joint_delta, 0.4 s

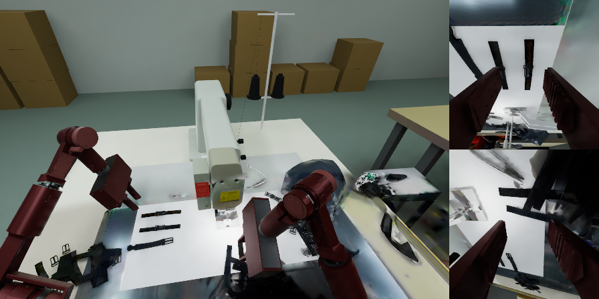R joints 145 -92 -114 -101 27 120 126, 455 -62 110, 24 24 -94, -97 -4 -26, 40. L joints 24 86 -74 -70 -39 111 -123, 636 301 95, 5 -35 -93, 99 14 0, 40. Base. Camera 138 0 689, 81 -1 -59, -1 -100 1

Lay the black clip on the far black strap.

R500500500500500500500501 L504494488491489504502501 B500500501
